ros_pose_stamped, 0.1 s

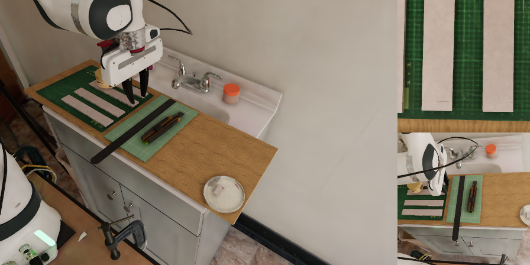R 417 39 67, 0 0 -100, 100 -2 0, 40. Camera -36 -420 533, 63 34 -70, 53 -85 7
pose: {position: {x: 0.4168, y: 0.0386, z: 0.0666}, orientation: {x: -0.713, y: -0.701, z: 0.001, w: 0.001}}
gripper: {position: 0.0402}

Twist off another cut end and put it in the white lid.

pose: {position: {x: 0.4178, y: 0.0468, z: 0.0566}, orientation: {x: -0.713, y: -0.701, z: 0.000, w: -0.001}}
